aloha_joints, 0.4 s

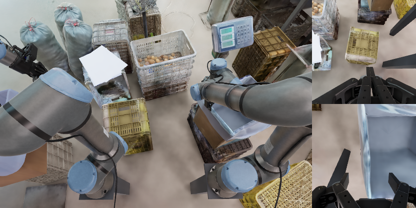R joints -72 -105 -125 -57 85 -9, 406 -337 770, -26 -17 -95, 45 -89 4, 79. L joints -38 -95 -94 -103 73 125, 426 509 1034, 1 -46 -89, -94 -30 14, 1. Camera -81 3 1733, 47 1 -88, -1 -100 -2
[-0.666, -1.658, -1.636, -1.801, 1.270, 2.183, 0.02, -1.264, -1.837, -2.182, -0.999, 1.492, -0.153, 0.90]

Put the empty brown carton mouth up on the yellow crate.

[-0.665, -1.656, -1.618, -1.821, 1.270, 2.184, 0.02, -1.277, -1.835, -2.179, -0.999, 1.496, -0.181, 0.90]
